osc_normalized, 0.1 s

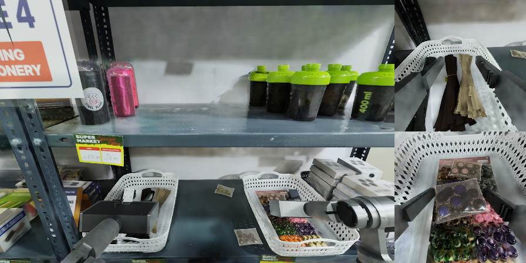R 624 -306 51, 76 -3 -65, -4 -100 0, 72. L 582 183 133, 93 -3 -36, -3 -100 0, 47. Base. Camera 129 0 516, 94 0 -33, 0 -100 -1

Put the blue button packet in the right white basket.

[-0.007, -0.011, -0.026, 0.004, 0.014, 0.002, 0.31, 0.000, 0.000, 0.000, 0.000, 0.000, 0.000, -0.04, 0.000, 0.000, -0.003]
